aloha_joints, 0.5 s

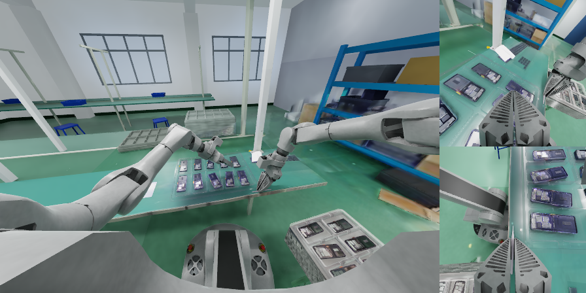R joints 7 -51 -119 -83 32 -6 59, 252 -187 17, -9 33 -94, 98 21 -2, 7. L joints 43 21 31 -83 -20 68 -45, 372 -35 93, 25 -67 -69, -75 -59 30, 0. Base. Camera -237 22 586, 86 2 -50, 1 -100 -2
[0.743, 0.360, 0.549, -1.443, -0.354, 1.179, -0.779, 0.00, 0.126, -0.882, -2.079, -1.442, 0.550, -0.113, 1.029, 0.06, 0.000, 0.000, 0.000]

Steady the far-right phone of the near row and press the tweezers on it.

[0.743, 0.360, 0.549, -1.443, -0.354, 1.179, -0.779, 0.00, 0.126, -0.880, -2.081, -1.441, 0.551, -0.104, 1.028, 0.00, 0.000, 0.000, 0.000]
